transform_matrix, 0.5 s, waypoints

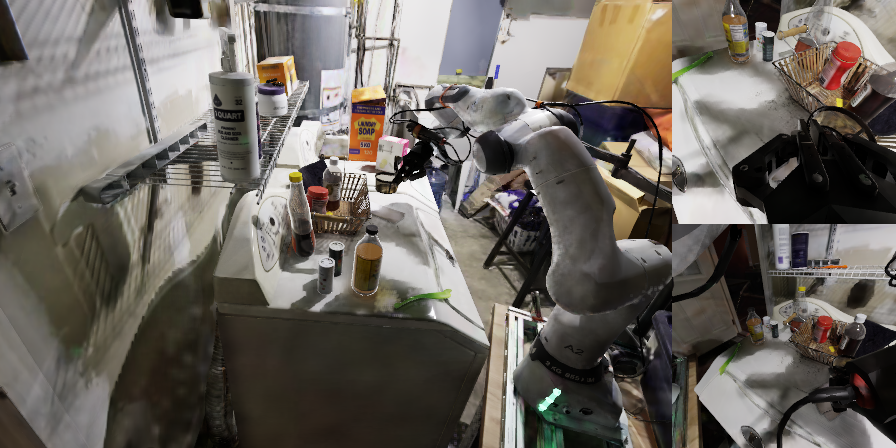R 511 -408 139, 31 78 -54, 95 -30 11, 8. Camera 267 662 621, 33 -78 -53, -90 -42 6
matrix: 0.080 0.946 0.314 0.511 0.549 -0.305 0.778 -0.408 0.832 0.110 -0.544 0.139; gripper: 0.008

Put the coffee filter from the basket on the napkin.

matrix: 0.052 0.942 0.331 0.518 0.552 -0.303 0.776 -0.408 0.832 0.143 -0.536 0.054; gripper: 0.000
